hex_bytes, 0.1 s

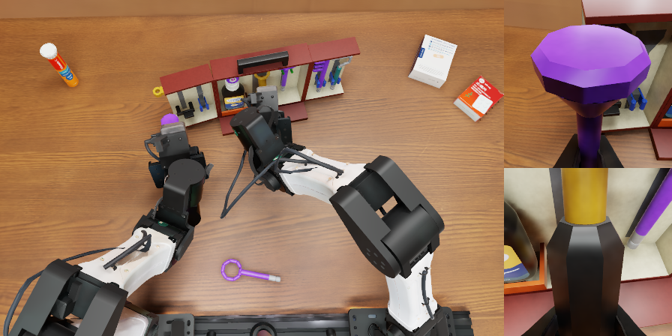R 29 857 418, 0 59 81, 99 -9 7, 32. L -152 785 329, -19 37 91, 98 0 20, 10. Camera 919, 0 95 32, 100 0 0

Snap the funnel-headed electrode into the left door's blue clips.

83F8037FB7FA823802FFF800800800800800800FFF
